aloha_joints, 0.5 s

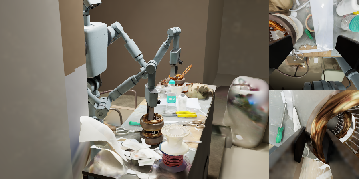R joints 136 -106 -97 -82 -8 131 -19, 457 -139 128, -2 -1 -100, 50 -87 0, 28. L joints -127 -90 101 -112 -13 150 -20, 459 416 225, -3 1 -100, 1 -100 -1, 88. Camera 948 -1737 902, -32 88 -34, 94 34 0
[-2.218, -1.568, 1.770, -1.958, -0.225, 2.619, -0.356, 1.00, 2.381, -1.846, -1.688, -1.437, -0.141, 2.292, -0.332, 0.32]

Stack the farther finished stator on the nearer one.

[-2.215, -1.572, 1.773, -1.961, -0.223, 2.620, -0.359, 1.00, 2.348, -1.846, -1.683, -1.429, -0.151, 2.251, -0.333, 0.16]
